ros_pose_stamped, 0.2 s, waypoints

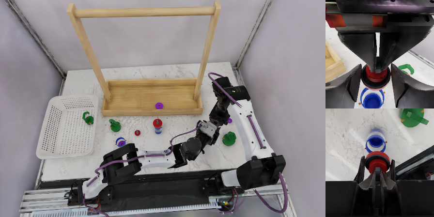R 243 -282 205, 19 -14 -97, -61 -79 -1, 7. L 242 -279 182, 72 -69 5, -69 -72 5, 48. Camera -105 -36 965, 50 -2 -87, -6 -100 -1
right_pose: {position: {x: 0.2435, y: -0.2823, z: 0.2052}, orientation: {x: 0.939, y: -0.322, z: 0.115, w: 0.037}}
right_gripper: {position: 0.0071}
left_pose: {position: {x: 0.2419, y: -0.2790, z: 0.1818}, orientation: {x: 0.648, y: -0.241, z: 0.664, w: 0.286}}
left_gripper: {position: 0.0478}

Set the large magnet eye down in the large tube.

right_pose: {position: {x: 0.2346, y: -0.2909, z: 0.2161}, orientation: {x: 0.939, y: -0.319, z: 0.115, w: 0.052}}
right_gripper: {position: 0.0000}
left_pose: {position: {x: 0.2442, y: -0.2741, z: 0.1521}, orientation: {x: 0.668, y: -0.261, z: 0.648, w: 0.257}}
left_gripper: {position: 0.0051}
